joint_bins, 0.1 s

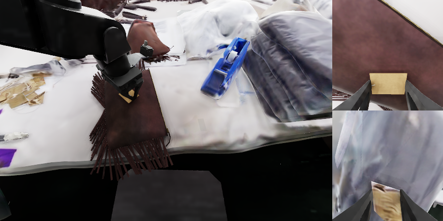R joints -133 81 126 -64 -91 51 87, 472 -619 172, 17 -4 -98, 52 -84 13, 38. L joints 103 -37 -115 124 107 39 -64, 455 141 44, 0 -1 -100, -67 -74 0, 48. Torso joints 161. Base. Camera 218 23 336, 52 1 -86, 2 -100 0

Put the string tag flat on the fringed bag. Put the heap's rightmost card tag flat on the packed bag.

128 128 128 128 128 128 128 132 125 128 129 128 127 129 126 159 128 128 128 128
